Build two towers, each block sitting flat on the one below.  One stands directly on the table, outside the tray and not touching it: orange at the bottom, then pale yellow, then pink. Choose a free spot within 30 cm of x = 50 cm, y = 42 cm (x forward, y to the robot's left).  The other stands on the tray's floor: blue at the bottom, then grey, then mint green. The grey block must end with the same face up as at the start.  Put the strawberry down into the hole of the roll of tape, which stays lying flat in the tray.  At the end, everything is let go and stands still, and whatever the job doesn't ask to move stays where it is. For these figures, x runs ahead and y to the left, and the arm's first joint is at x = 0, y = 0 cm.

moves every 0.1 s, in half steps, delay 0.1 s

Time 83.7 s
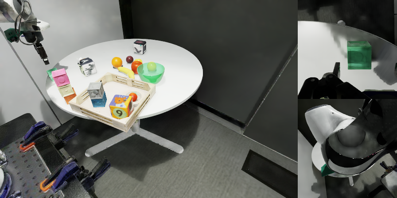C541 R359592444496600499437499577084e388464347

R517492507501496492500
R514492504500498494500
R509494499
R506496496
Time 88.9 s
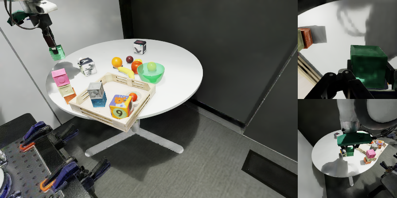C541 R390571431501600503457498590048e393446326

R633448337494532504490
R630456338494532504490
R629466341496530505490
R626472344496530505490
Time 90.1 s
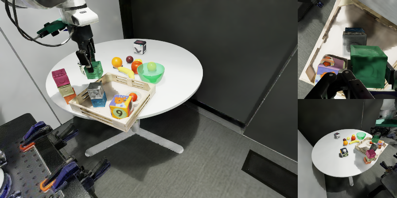C541 R445574388502600500495501600048e398437305

R485536474
R486516477
R488502478
R487494479
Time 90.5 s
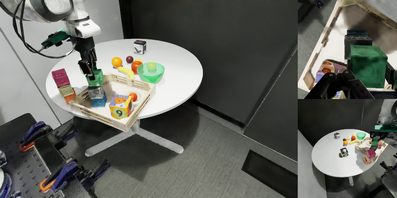C541 R444580387502600499496501600048e401439309

R487494479
R487494479
R491492481
R493492486
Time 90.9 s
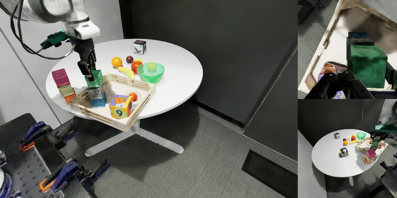C541 R443581386500600499497501600048e400439308

R494492493
R496496498
hold
hold
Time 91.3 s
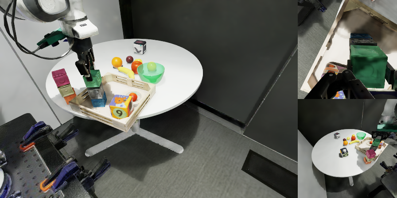C541 R443579384500600500496500600048e399438306

R501504503
R502504501
R502504501
R501504503
R501504503
R501504503
R501504503
hold
R503500503
R502500505
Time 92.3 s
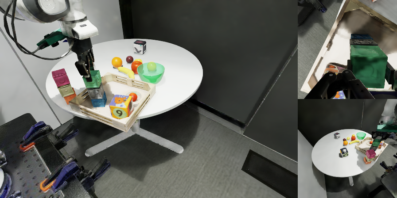C541 R442580384500600500496500600048e399438306

R502498505
hold
hold
hold
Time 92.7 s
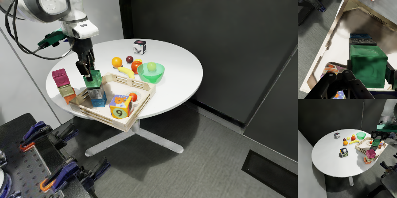C541 R443580385500600500496500600048e400438306

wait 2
R500502500
R499506502
R499508502
R499508502
R499508502
R499506502
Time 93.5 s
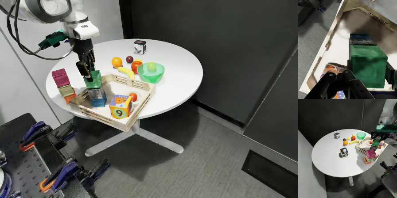C541 R443581385499600499496501600048e400438307

R499502502
R499502502
R499502502503500499536
R499504502503500499536
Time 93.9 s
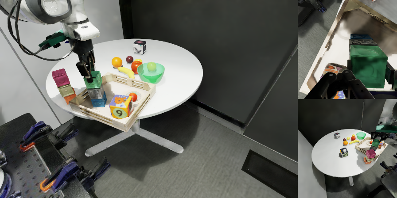C541 R443581385499600499496501600048e400438308

R499504502503500499536
R499504502503500499529
R499480497503500499521
R498458495503500499512
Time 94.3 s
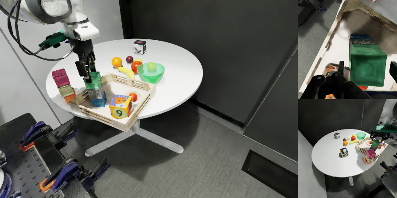C541 R443581385499600499496501600076e400438307

R497414492
R494376489
R486358472
R479356457
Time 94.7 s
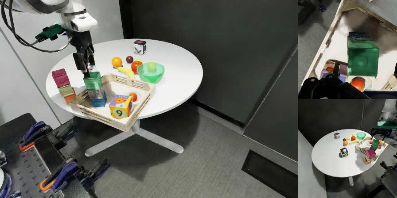C541 R443572386500600500496500600084e397437302

R476386449
R475416446
R481456453
R486482462
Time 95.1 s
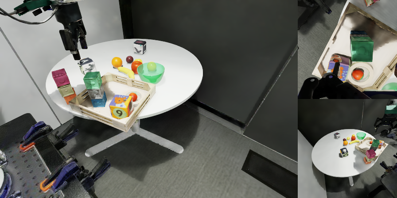C541 R441555382500600501496499600084e390434289

R491498470
R493502475
R495502481
R495500481
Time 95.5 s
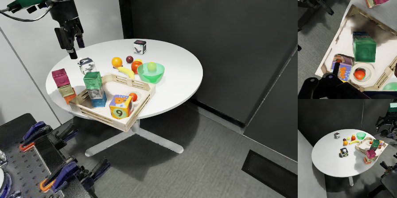C541 R440554380500600501496499600084e388434286

R496498483
R496496488
R497494492
R499496497
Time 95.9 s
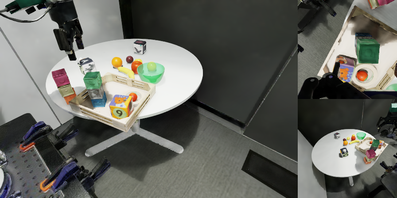C541 R439554378500600500496500600084e387434285

hold
hold
hold
hold
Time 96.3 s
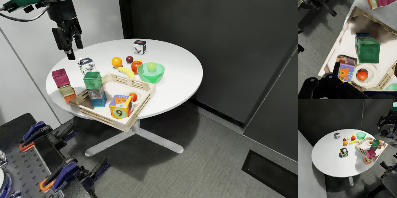C541 R439554378500600500496500600084e387434284

hold
hold
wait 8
R501498503
R501498503
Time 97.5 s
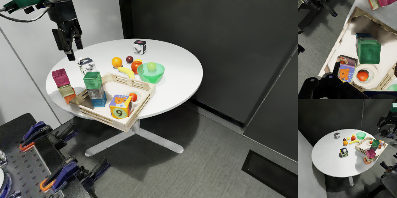C541 R439554378499600500496500600084e387434285

R501498503
R501498503
hold
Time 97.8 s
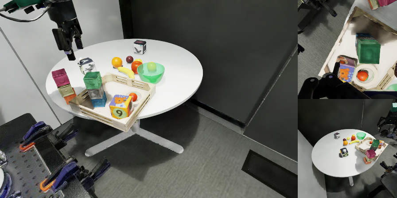C541 R439554378499600500496500600084e387434285

done
